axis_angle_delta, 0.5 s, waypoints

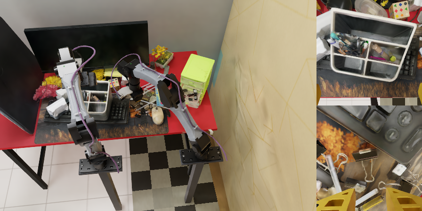R 347 61 62, -4 6 -100, 89 45 -1, 26. L 276 293 304, 46 -1 -89, 1 -100 2, 93. Camera -558 24 1265, 57 -6 -82, -10 -99 0

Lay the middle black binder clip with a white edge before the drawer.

right position: -0.4 -0.1 -3.2; rotation: -0.67 -0.29 -0.69 6.5; gripper: 2.5
